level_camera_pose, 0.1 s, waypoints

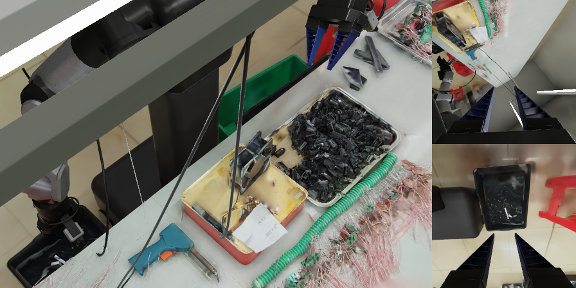R -459 1465 716, -1 100 0, -73 -1 -68, 47. L 200 749 714, -28 63 -73, 61 -46 -64, 48. Camera 1227, 0 82 58, 100 0 0
R385866429499600500427499432047 L550687428472563427561454436048

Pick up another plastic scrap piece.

R385867429499600500427499431048 L550687428472562427562454436049
